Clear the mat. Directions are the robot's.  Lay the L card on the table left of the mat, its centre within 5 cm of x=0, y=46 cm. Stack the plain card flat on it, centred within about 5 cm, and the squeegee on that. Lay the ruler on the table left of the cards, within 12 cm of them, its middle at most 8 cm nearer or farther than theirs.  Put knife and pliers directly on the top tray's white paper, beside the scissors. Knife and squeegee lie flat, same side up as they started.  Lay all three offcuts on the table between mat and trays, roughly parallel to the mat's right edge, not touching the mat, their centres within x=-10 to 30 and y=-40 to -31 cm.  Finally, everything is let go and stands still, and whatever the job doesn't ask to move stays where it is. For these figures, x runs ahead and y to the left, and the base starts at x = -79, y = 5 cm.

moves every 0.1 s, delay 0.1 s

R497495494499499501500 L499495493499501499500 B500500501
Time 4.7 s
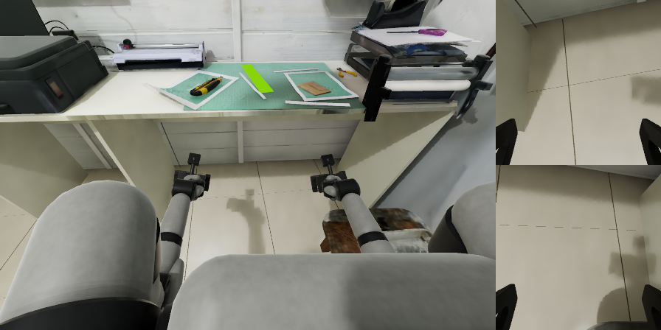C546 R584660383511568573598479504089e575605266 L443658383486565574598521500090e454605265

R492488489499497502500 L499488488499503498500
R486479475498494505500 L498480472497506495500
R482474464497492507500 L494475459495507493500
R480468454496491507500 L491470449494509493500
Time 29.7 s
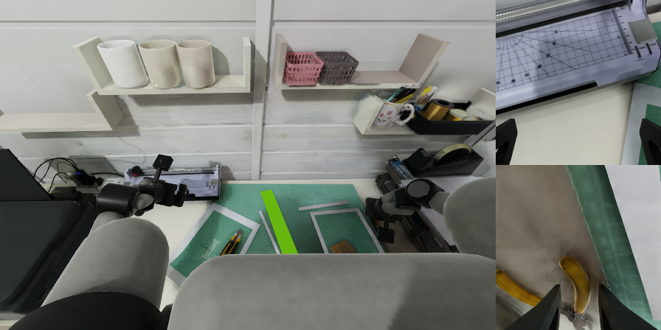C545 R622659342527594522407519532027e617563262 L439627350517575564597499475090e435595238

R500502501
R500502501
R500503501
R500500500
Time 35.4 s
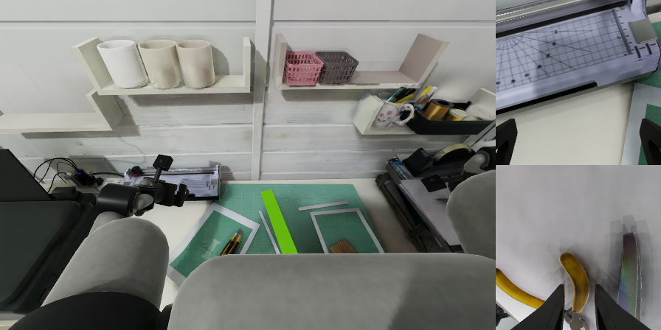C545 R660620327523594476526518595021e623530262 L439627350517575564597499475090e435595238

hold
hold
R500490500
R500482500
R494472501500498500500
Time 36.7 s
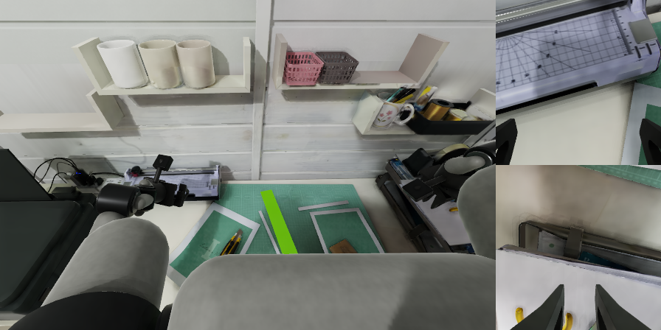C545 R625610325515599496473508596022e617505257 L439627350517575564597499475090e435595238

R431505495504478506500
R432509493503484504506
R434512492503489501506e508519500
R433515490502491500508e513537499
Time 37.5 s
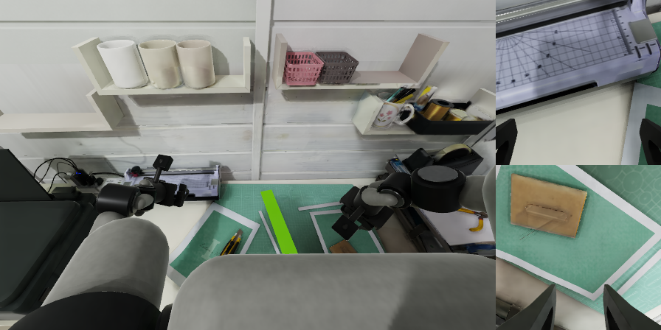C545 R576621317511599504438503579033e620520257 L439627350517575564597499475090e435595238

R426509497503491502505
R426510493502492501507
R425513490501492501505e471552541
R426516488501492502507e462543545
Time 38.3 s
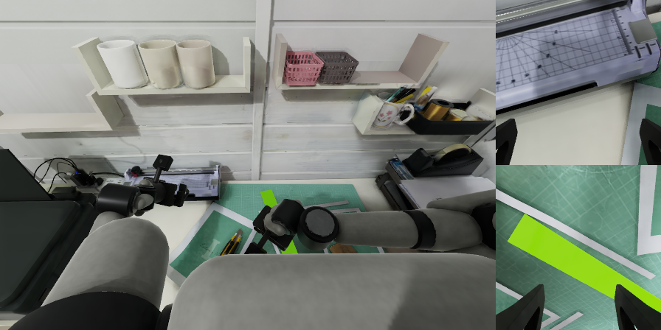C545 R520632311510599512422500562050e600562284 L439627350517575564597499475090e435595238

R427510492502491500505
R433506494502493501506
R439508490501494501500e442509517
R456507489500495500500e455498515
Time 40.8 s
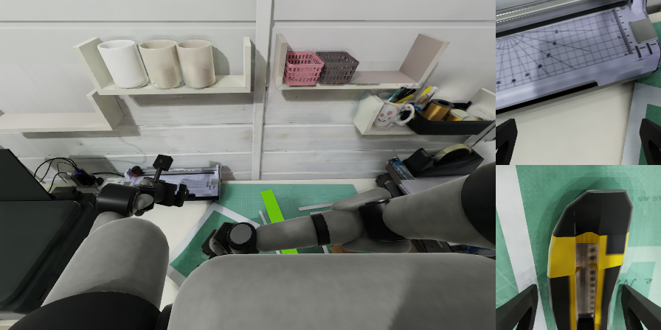C545 R482657304502600500414501552059e566576296 L439627350517575564597499475090e435595238

R497498499500500501460
R497498500500500501460
R497498499499500501460
R497498499499499501460
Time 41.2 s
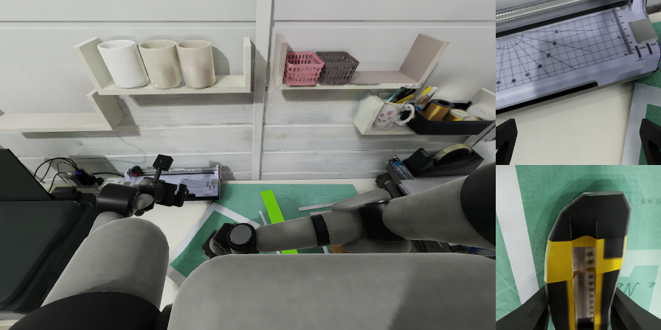C545 R483658304502600500415502552041e566576295 L439627350517575564597499475090e435595238

R498498500500499501460
R499498500500500500460
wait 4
R500490500
R500482500
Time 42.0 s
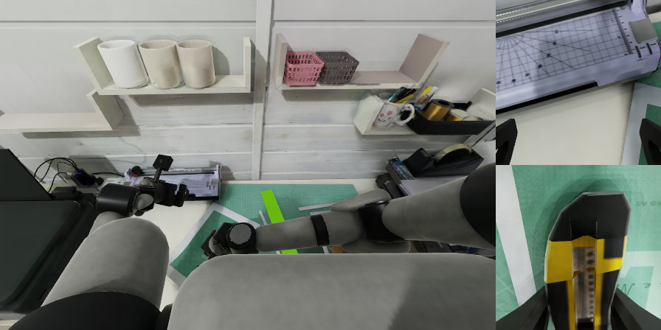C545 R482657304501600499414501551041e566576295 L439627350517575564597499475090e435595238

R510474503500499500490
R522472505500498499490
R546477510501496498490
R562481513501494498490
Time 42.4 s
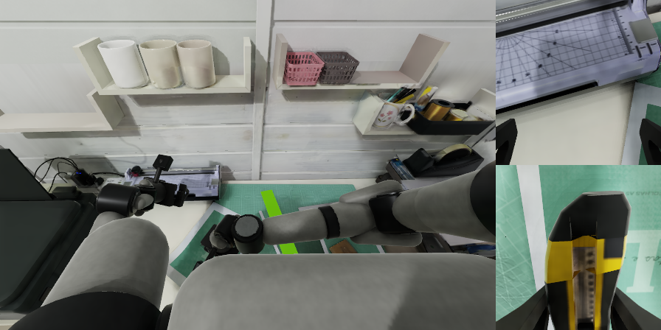C546 R487651304499600499413499549041e574575297 L441631350517575564597499475090e437599238

R572484515500494498490
R573482517501494498490
R572480516501493499490e550443482
R571479515501493499490
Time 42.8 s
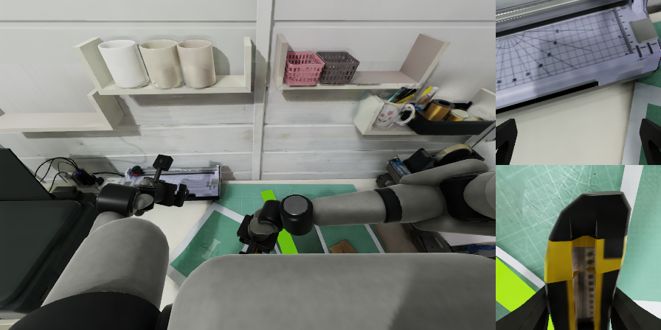C546 R512644308500600499408500539041e595558293 L441631350517575564597499475090e437599238

R572479516501494499490
R571479514500494499490
R571478514501494499490
R569477514501494499490
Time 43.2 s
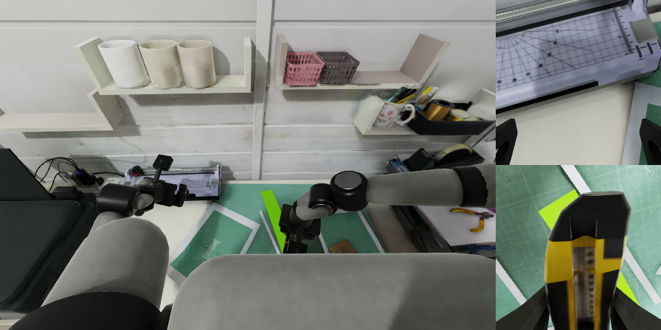C546 R536638313500600499404500529041e608540284 L441631350517575564597499475090e437599238

R570478514501494499490
R572478516501495499490
R573478515501495499490
R572478515501494499490
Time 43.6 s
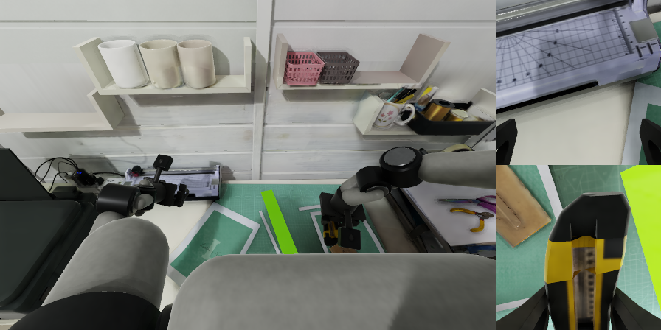C546 R565628318499600499401499517041e615524271 L441631350517575564597499475090e437599238

R570479513501494499490
R569479512501494499490
R570479510501494499490
R570479510500494499490
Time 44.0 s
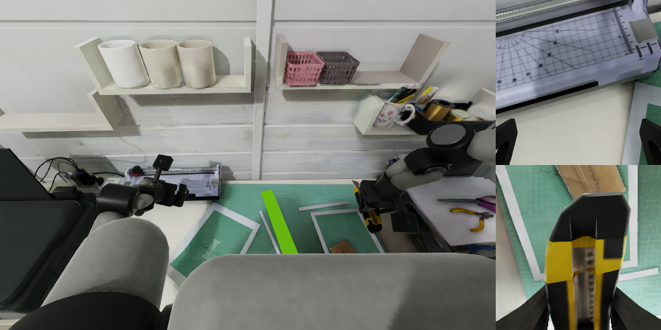C546 R592621324499600500400499506041e616518265 L441631350517575564597499475090e437599238

R570486506500496499490
R570494501
R570501493
R570503493
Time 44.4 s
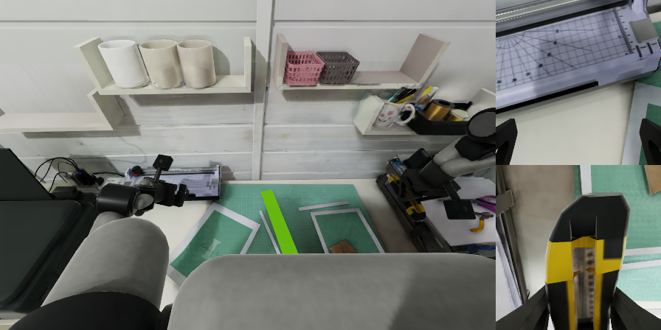C546 R620615329500600502400500499041e617519264 L441631350517575564597499475090e437599238

R555506494e507517504
R541511495e506518505
R520517491
R509520491
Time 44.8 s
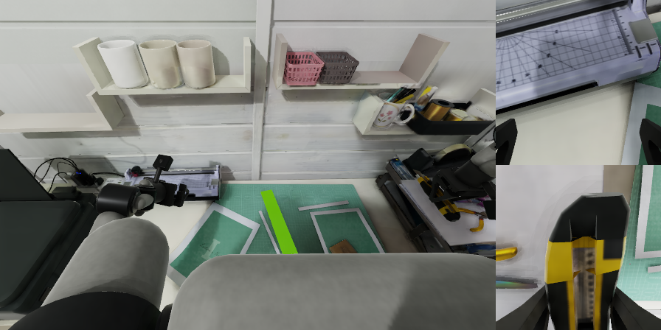C546 R641617328501600502400501501041e619524266 L441631350517575564597499475090e437599238

R500515500
R500512501
R502506500
R503502500
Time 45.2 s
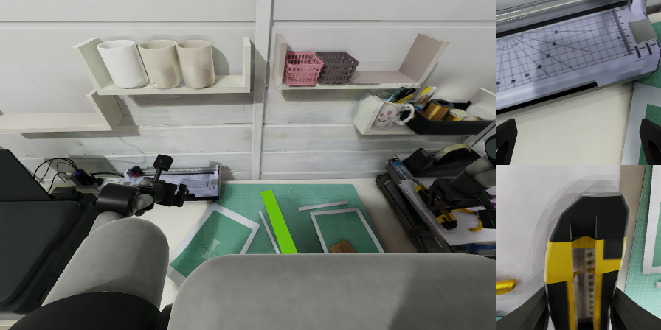C545 R640619327500600500400500501041e617523267 L439627350517575564597499475090e435595238

R503499501
R503498501
R503498501
R503498501
R502498500
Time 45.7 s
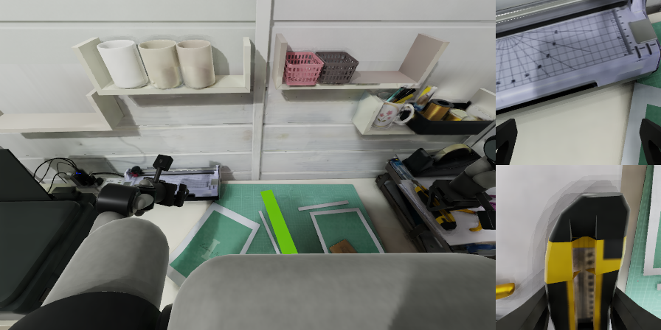C545 R640620327500600500400500501041e617523268 L439627350517575564597499475090e435595238

hold
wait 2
R500500500499499500514 L505500499499504502500
R500500500499499500513 L510501499499509503500
R500492499500500500512 L521503498497517505500
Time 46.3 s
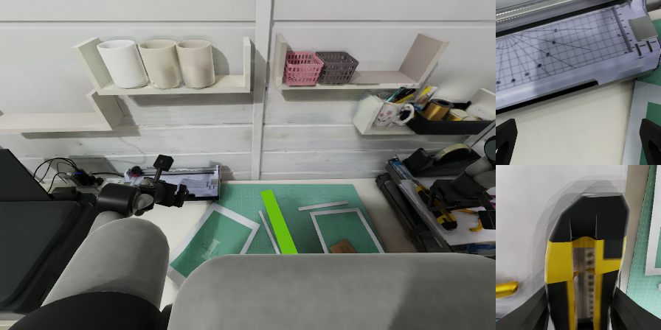C545 R641619327501600500400501500045e617523268 L440627349517576562596500473090e433593238

R499484500 L529502499496523507500
R498472500 L535503498495529509500
R498464498 L536500500495532510500
R484472498 L537502499494533510500e464446541
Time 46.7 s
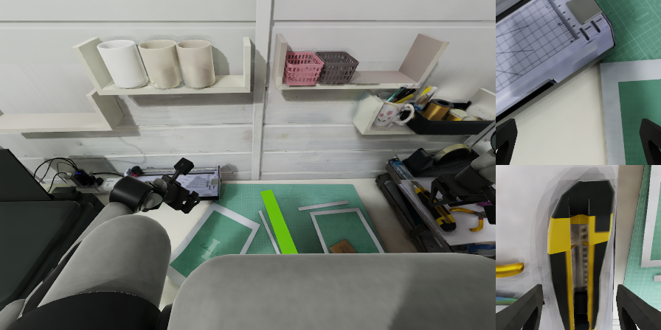C545 R640615327501600501400501500052e617521267 L450631347527582550585504447090e423585242

R472484497 L535501500495533510500e474446547
R457493497 L530500502495533511500
R447496498 L531497505496532511500
R448495499 L534495507497532510500
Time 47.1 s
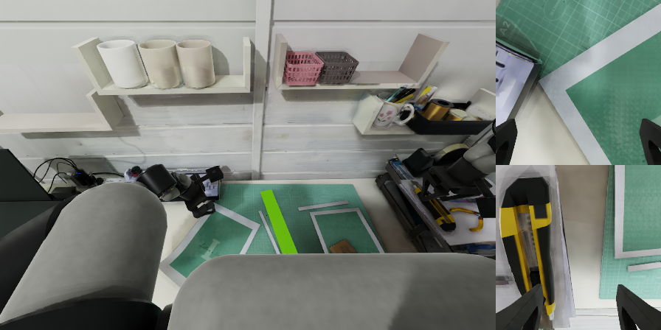C545 R626607327500600501400500501052e617514263 L468636343533592521545504411090e414566260

R456494499 L540495507496533508500
R468496499 L543499505498533508500
R478497501 L544500505501533508500
R490499502e502502500 L545503502505533508496
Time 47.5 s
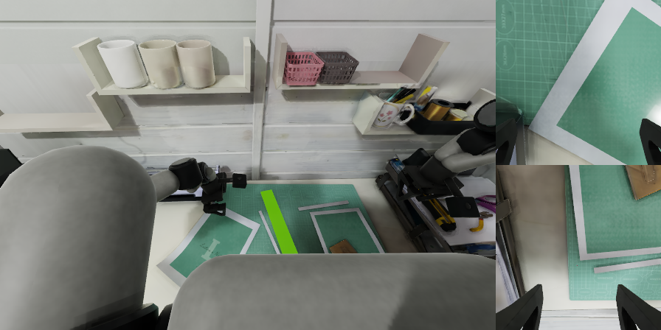C545 R610606327500600500400500501052e616512261 L482638343525597501500501400090e420563274

R495500500e503503500 L543505502507533508500
R500501496 L543507500507534508494
R503503493 L542507500508533509500
R501501497 L543507499508533509495
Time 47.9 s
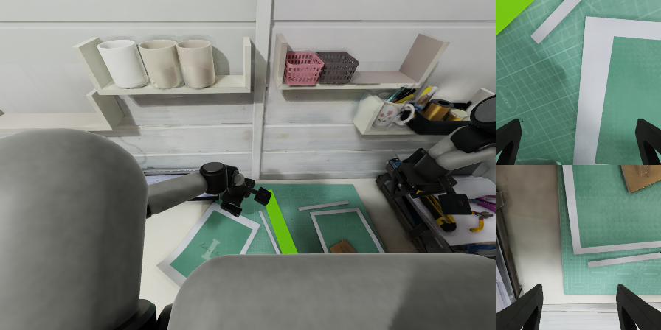C546 R609609328500600502400500501052e618517261 L499646343512599501454506411082e430569284

R500501497 L544507498507534508500
R500501497 L543507499507533509494
R500500498 L543507499507533509500
L541506498507531508500
